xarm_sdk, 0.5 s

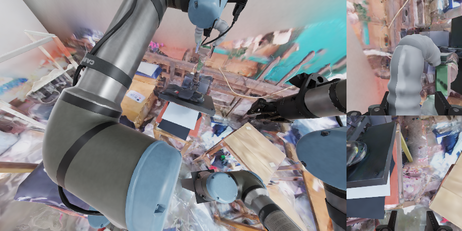R 243 -395 425, 42 -4 -91, -51 -83 -20, 39. L 610 -244 616, 62 -34 -71, -62 34 -71, 58. Camera 53 5 747, 55 -12 -83, -12 -99 7
right.set_servo_cartesian([243.4, -394.6, 425.1, -167.6, -21.5, -36.2])
right.set_gripper_position(383)
left.set_servo_cartesian([610.2, -243.8, 615.6, -135.0, 0.2, -119.0])
left.set_gripper_position(566)

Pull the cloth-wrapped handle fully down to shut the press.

right.set_servo_cartesian([242.0, -391.6, 409.9, -166.4, -19.9, -40.9])
right.set_gripper_position(385)
left.set_servo_cartesian([586.7, -229.9, 602.7, -137.5, 0.4, -118.9])
left.set_gripper_position(563)
